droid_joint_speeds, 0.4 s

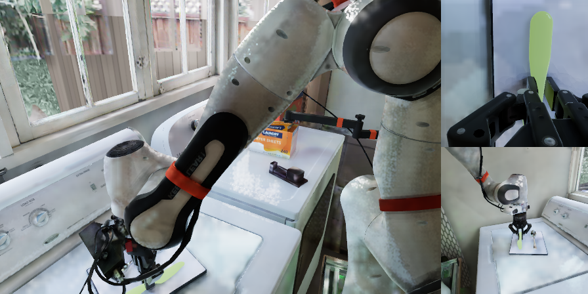R joints 28 3 -16 -142 1 144 129, 464 100 29, -1 0 -100, 88 -47 -1, 16. Camera 130 475 606, 34 -83 -44, -93 -38 0

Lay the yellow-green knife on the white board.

[0.01, 0.00, -0.01, 0.00, 0.00, 0.00, 0.00, 1.00]
